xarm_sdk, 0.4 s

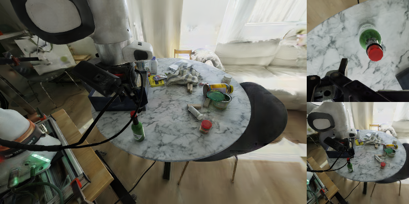R 332 -264 212, -1 0 -100, -2 100 0, 84. Camera 185 -529 494, 51 53 -68, 68 -73 -5
arm.set_servo_cartesian([332.2, -263.5, 212.3, -179.8, -0.3, -178.6])
arm.set_gripper_position(850)

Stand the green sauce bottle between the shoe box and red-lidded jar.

arm.set_servo_cartesian([331.6, -265.2, 152.0, -179.8, -0.2, -178.7])
